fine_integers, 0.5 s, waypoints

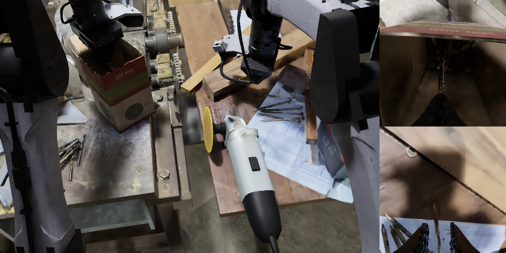R 498 -66 62, 20 0 -98, 95 -24 19, 22. L 437 266 156, 7 1 -100, -67 -74 -5, 4. Camera -83 0 567, 63 12 -77, 11 -99 -6
49799,-6599,6241,23745,18568,2386,2153,43714,26623,15552,-28999,11266,-932,420

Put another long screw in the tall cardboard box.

50147,-7492,4086,23108,19359,1960,2168,42999,25979,10493,-29282,11762,351,0
